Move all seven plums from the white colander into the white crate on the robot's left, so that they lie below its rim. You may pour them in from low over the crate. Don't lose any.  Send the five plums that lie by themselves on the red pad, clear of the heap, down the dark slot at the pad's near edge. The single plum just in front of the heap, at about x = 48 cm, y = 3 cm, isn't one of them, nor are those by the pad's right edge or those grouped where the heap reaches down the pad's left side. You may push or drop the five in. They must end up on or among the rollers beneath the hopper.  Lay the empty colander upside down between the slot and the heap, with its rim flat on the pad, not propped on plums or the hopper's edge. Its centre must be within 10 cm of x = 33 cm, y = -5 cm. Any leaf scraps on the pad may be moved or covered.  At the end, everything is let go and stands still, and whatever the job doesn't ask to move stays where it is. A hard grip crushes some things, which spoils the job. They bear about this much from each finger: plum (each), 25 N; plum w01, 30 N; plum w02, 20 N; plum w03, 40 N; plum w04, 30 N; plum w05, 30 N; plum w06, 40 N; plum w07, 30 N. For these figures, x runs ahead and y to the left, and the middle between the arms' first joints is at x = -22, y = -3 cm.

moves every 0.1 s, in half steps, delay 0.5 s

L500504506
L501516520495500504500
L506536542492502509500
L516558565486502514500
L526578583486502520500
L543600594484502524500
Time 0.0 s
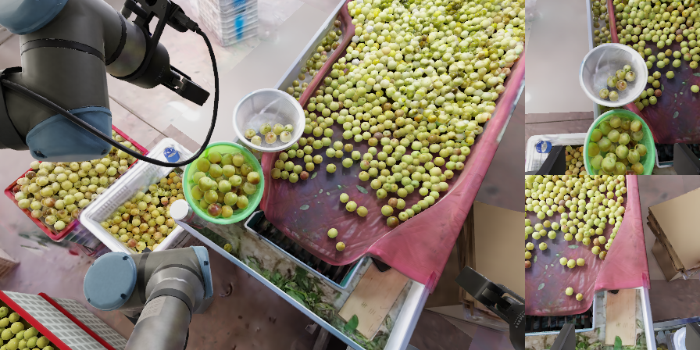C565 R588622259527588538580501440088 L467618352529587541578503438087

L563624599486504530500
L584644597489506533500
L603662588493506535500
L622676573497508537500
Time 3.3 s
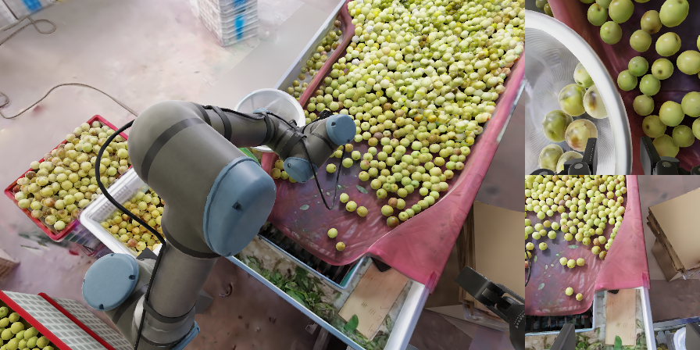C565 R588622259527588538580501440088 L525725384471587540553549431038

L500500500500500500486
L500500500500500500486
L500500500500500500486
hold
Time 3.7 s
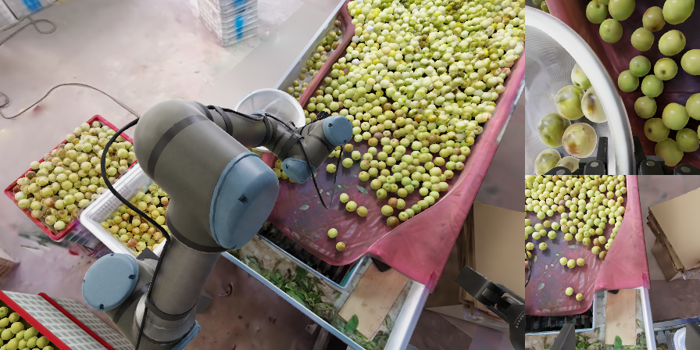C565 R588622259527588538580501440088 L525727385471587540553549431014

hold
hold
hold
L500488503
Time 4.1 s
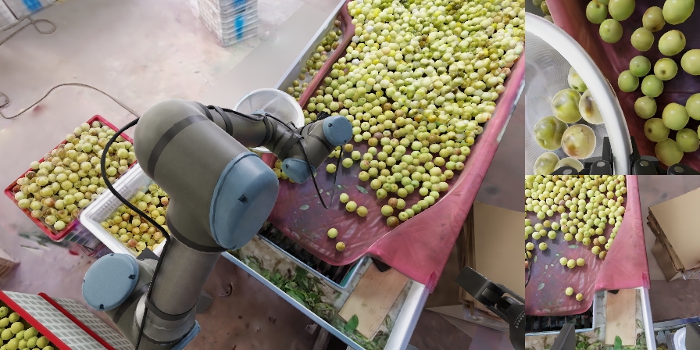C565 R588622259527588538580501440088 L525727385471587540553549431013

L500478503
L494458508
L489444512499500498490
L471428519495500497490
L461420522493500495490
L439414530491500492490
L429414531489500491490
L417414536487500490490
L417416536485500489490
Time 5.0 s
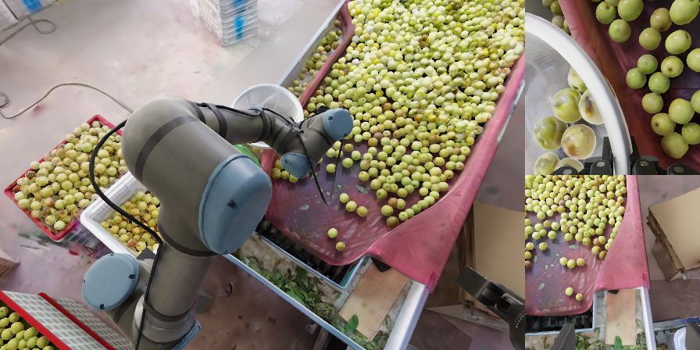C565 R588622259527588538580501440088 L522719387472588539553548430013

L412420538483500489490
L412422538484500487490
L410424539485500489490
L410424539485500489490
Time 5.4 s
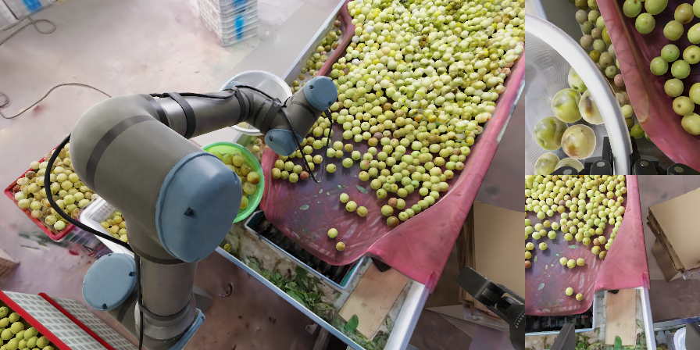C565 R588622259527588538580501440088 L510703392476592532556540427013

L409424540487500490490
L407426539489500491490
L419434534492500494490
L429440531496500495490
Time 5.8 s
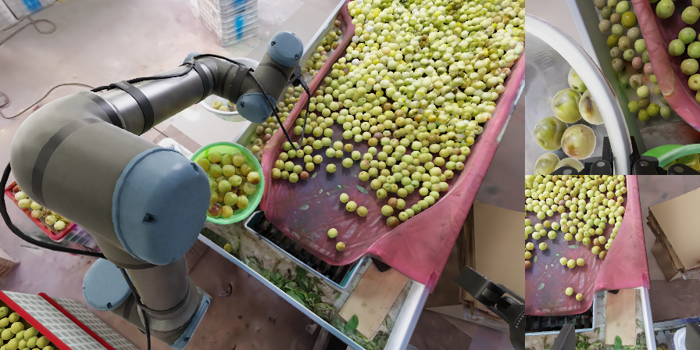C565 R588622259527588538580501440088 L494690399483596522558528424013

L448454523
L457464518
L479480510
L491488505
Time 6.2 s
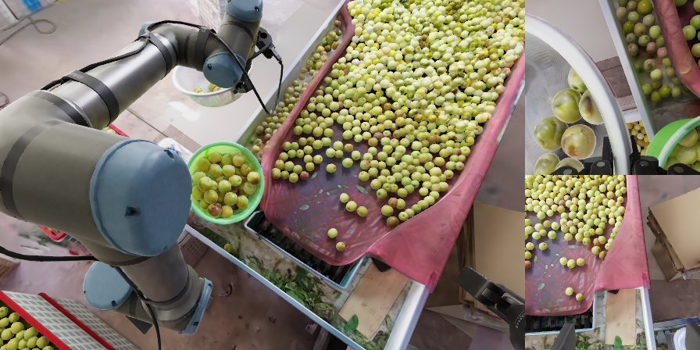C565 R588622259527588538580501440088 L480679405488598515559520422013

L500496500
L500496500
hold
hold
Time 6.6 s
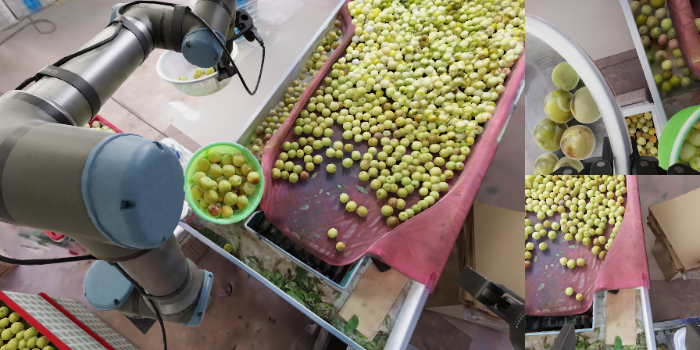C565 R588622259527588538580501440088 L470671409489598514559518422013

hold
hold
hold
L484514500496500501490
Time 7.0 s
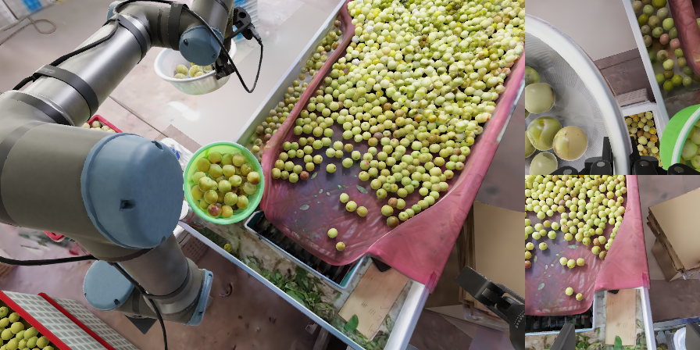C565 R588622259527588538580501440088 L470671409489598514559518422013

L438556495487500500490
L373614479477500498490
L314670450468500496490
L283698413461500491490
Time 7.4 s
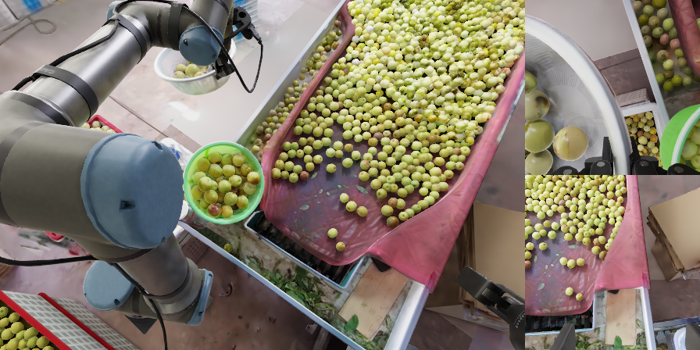C565 R588622259527588538580501440088 L470671409489598514559518422013

L357634432472500492490
L362634405473498486490
L364646369472498479490
L380630379475498482490
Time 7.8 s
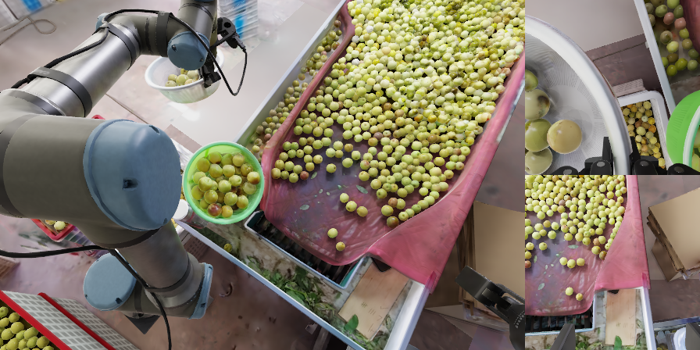C565 R588622259527588538580501440088 L451687406490599503560508420013

L410612372481498477490
L431602359482496473490
L429624314478494464490
L465584357485496470490
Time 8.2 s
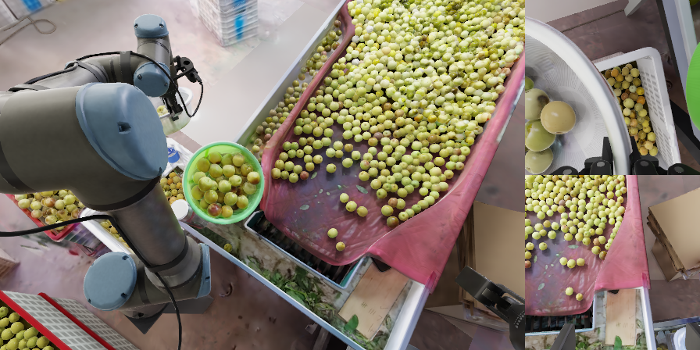C565 R588622259527588538580501440088 L425710392497599487560492420013

L488550408492498481490
L498522457498498491490
L502508487
L502504496
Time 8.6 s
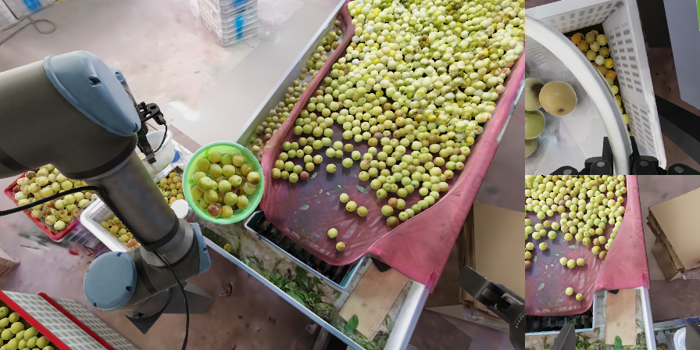C565 R588622259527588538580501440088 L405735362515595472558468425013

hold
hold
L498506507489500493490
L496510517480500486490
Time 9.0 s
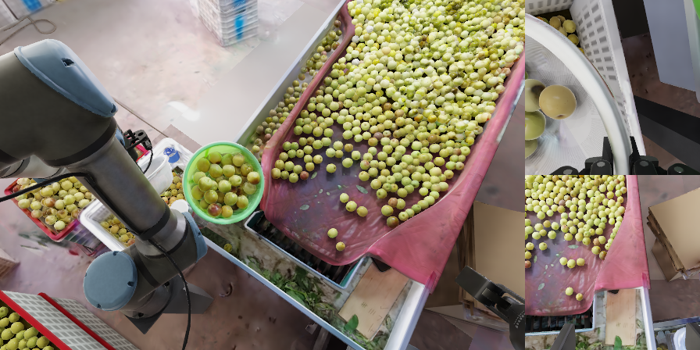C565 R588622259527588538580501440088 L404741350524592469556461427013

L492514525473500481490
L494514524475500479490
L492514525475500479490
L492512525475500479490
L492514525473500481490
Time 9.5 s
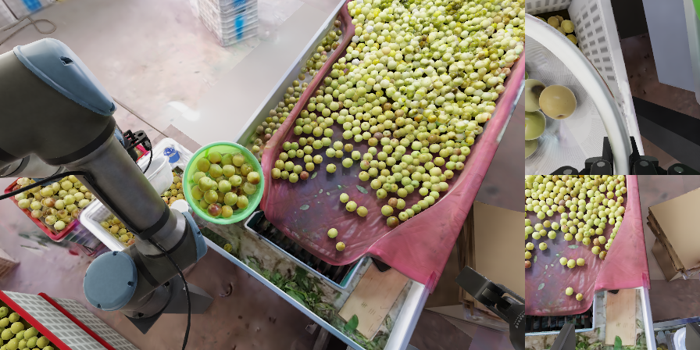C565 R588622259527588538580501440088 L403742352527589464554455429013

L494514524473500481490
L494514524472500479490
L494512524473500478490
L492512525475502479490
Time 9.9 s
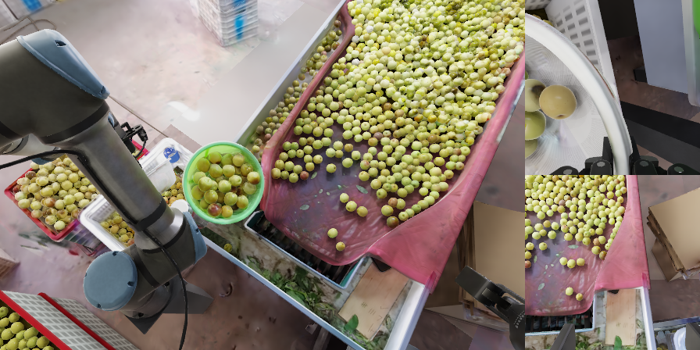C565 R588622259527588538580501440088 L402744356538578451548438438013

L492510525476502481490
L491506526476500484490
L488504526477500482490
L488502526479500484490
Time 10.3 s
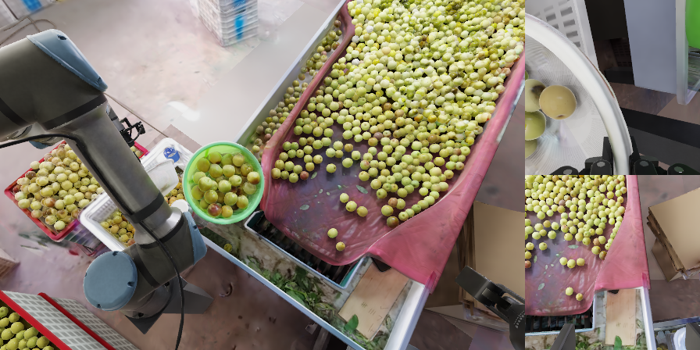C565 R588622259527588538580501440088 L400746361547563439539423450013

L488502526479500484490
L489502527480500486490
L488502529479500484490
L488502529479500484490
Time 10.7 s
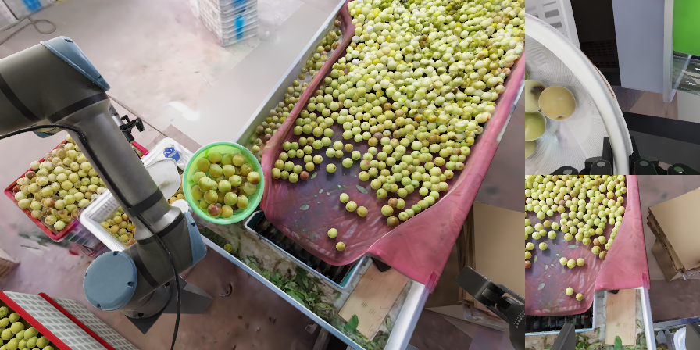C565 R588622259527588538580501440088 L398747365552550431530413460013

L486500527479500484490
L488500526480500486490
L488498526481500484490
L488496526480500486490
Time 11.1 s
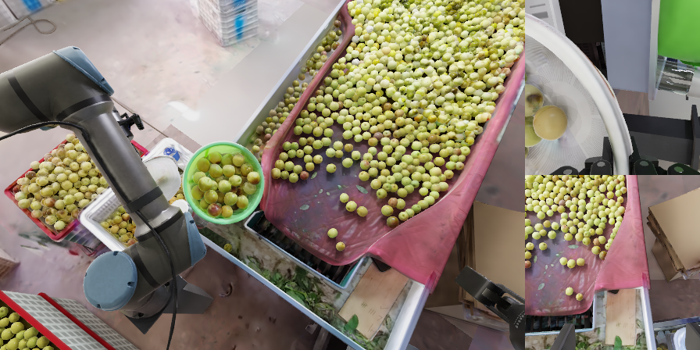C565 R588622259527588538580501440088 L395747371557534425520406473013

L486494527479500484490
L492480528485498489490
L495466528495496494490
L500438537499492498490
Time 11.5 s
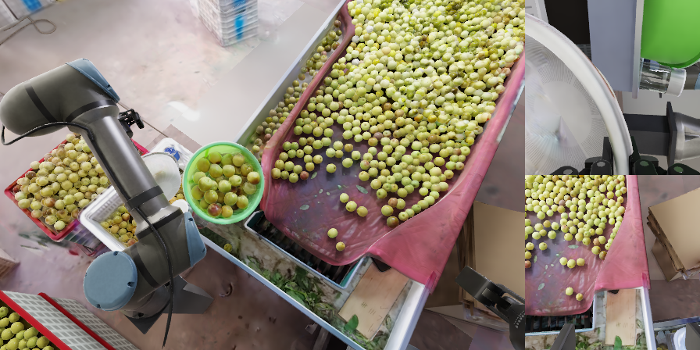C565 R588622259527588538580501440088 L393747376560518422511402486013

L499416551499490498490
L503398560497488497490
L506394560497488497490
L512390558497488497490
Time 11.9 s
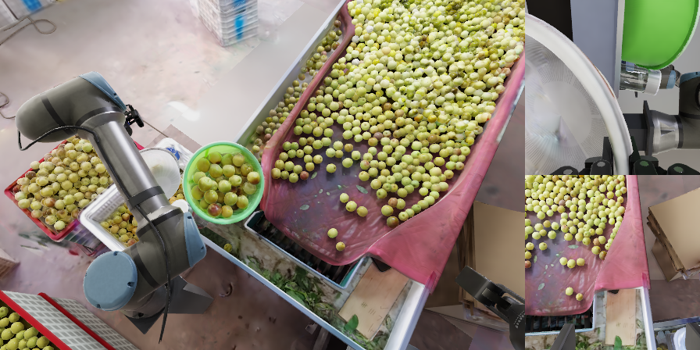C565 R588622259527588538580501440088 L391744381561506421504400495013

L516390557497488497490
L524388553497488497490
L525388552497488497490
L532388547497488497490
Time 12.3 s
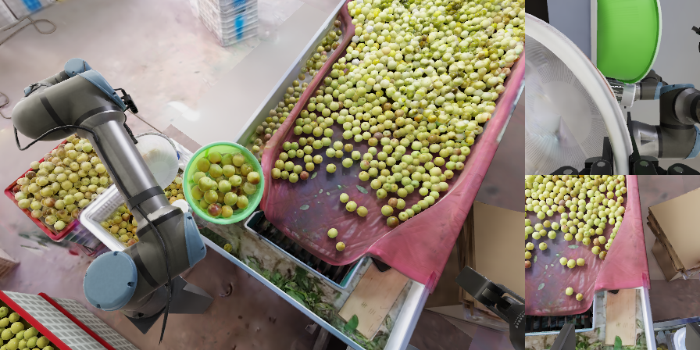C565 R588622259527588538580501440088 L391728390567504426502400497013

L533388545497488497490
L539388540497488497490
L542388538497488497490
L548388532497488497490
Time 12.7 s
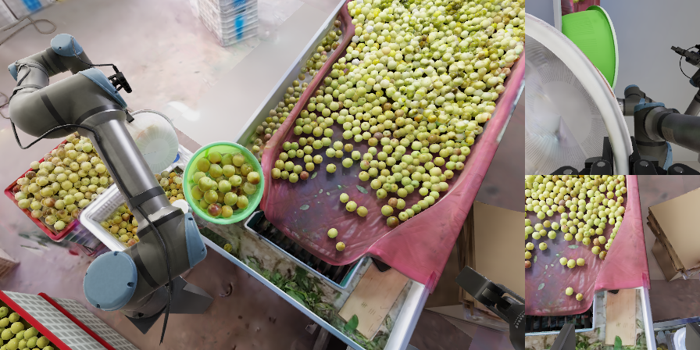C565 R588622259527588538580501440088 L394708400573501431501400499013

L551388530499486498490
L556390523500486497490
L558390519499488496490
L563394510496488495490
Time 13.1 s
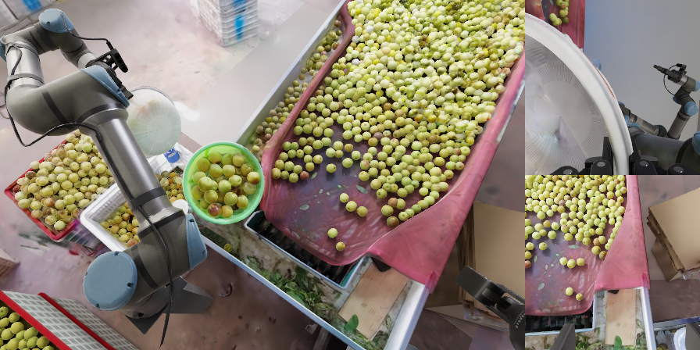C565 R588622259527588538580501440088 L401688408578499437499400500013

L566394507497488497490
L571396498497486497490
L574398495497488497490
L577404482497488497490
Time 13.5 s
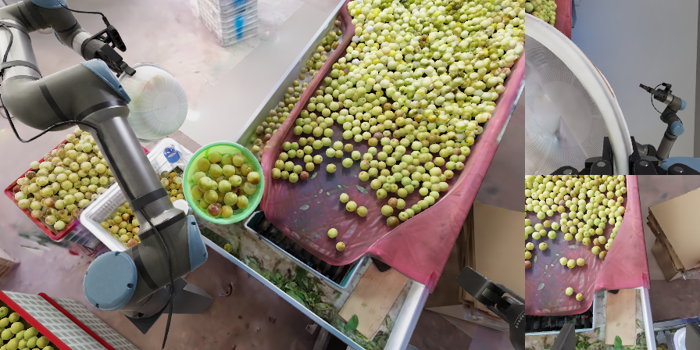C565 R588622259527588538580501440088 L410668412583497444496400501013

L578406478497488497490
L575418471497488497490
L569430470497490497490
L541460481
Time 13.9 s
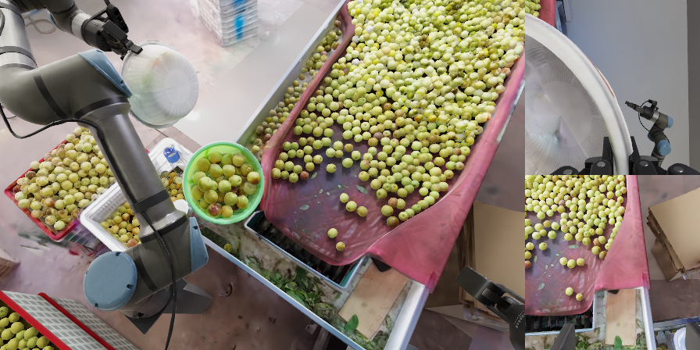C565 R588622259527588538580501440088 L422650413587494451494400503013

L519482492
hold
hold
hold
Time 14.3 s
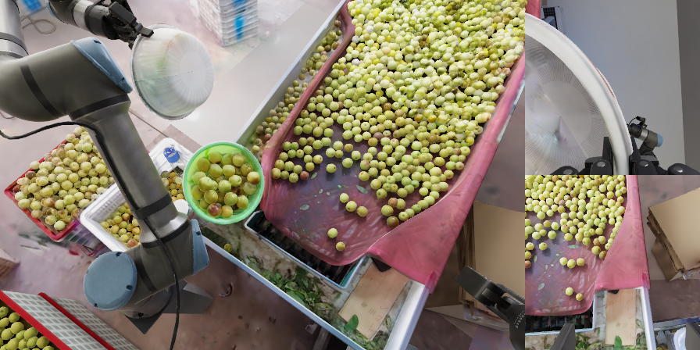C565 R588622259527588538580501440088 L436635408590491458492400504013

R501504507
R500518528495500504500
R502542561492500509500
R502568592488500513500
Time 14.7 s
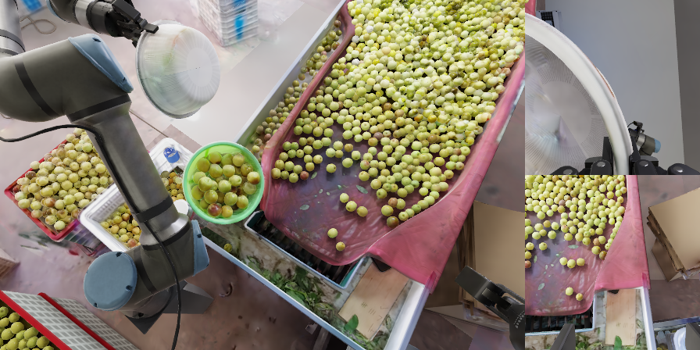C565 R588622259527588538580502440088 L438632407590491458492400504013

R500592618486500517500
R496618634483500520500
R489646645480502522500
R481672645475502523500
R471696639472502523500
R464716627471504524500
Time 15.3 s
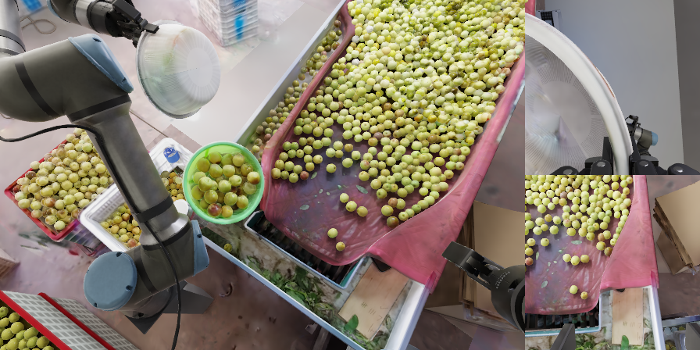C565 R589633273521592532580503440088 L438632407590491458492400504013

R455734611470504523500
R449740588471506522500
R442740565471506519500
R441732542473506518500
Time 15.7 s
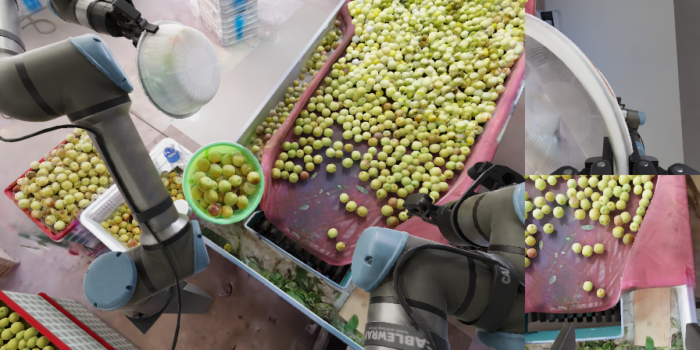C565 R586663299507598518579506439088 L438632407590491458492400504013

R441714521474506516500
R449690504478506514500
R455656493481506511500
R465618490485502507500
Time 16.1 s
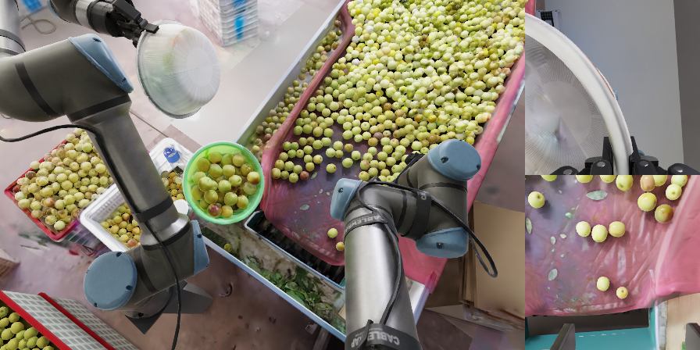C565 R577706316493600500576505435088 L438632407590491458492400504013

R478572492491502505500
R490532498
R497508500
hold
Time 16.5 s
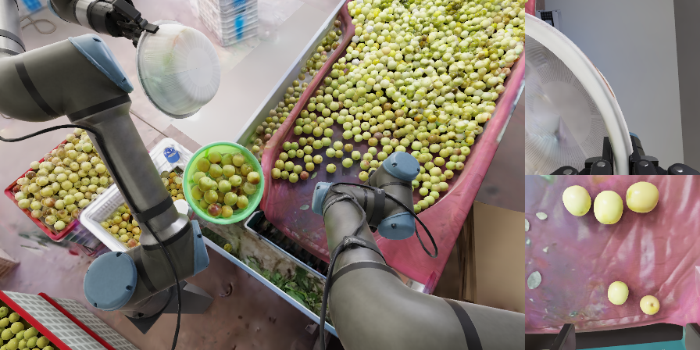C565 R567741318484598485573501432088 L438632407590491458492400504013

hold
hold
R506508508500500500460
R512516514500500500460
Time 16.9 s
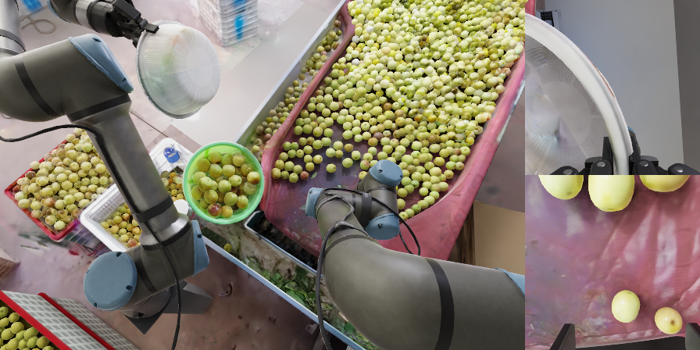C565 R565750317482597481572500431088 L438632407590491458492400504013

R518522519500500500460
R517522517499500498460
R516524516499500498469
R513526512500500500480
R511530509500500500493
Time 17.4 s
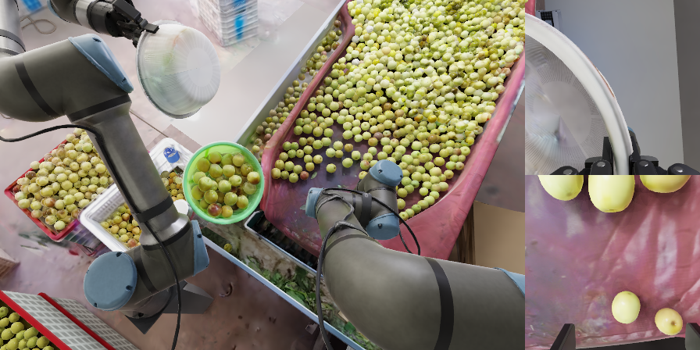C565 R565751318482597482572500431074 L438632407590491458492400504013

R509532508
R503530503
R497528497
R490518488
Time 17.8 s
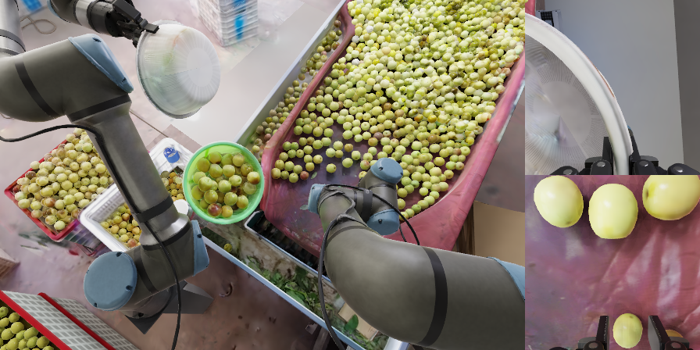C565 R568756321482597481572500431029 L438632407590491458492400504013

R482510479
R477504475
R476500478
R478500480
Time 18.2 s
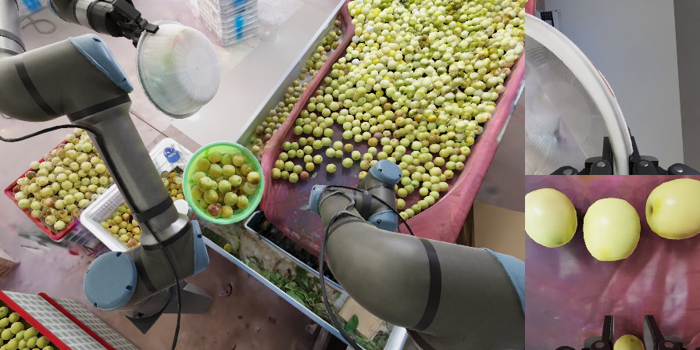C565 R569761322482597481572500431028 L438632407590491458492400504013

R478498480
R476498478
R476500478
R478500477
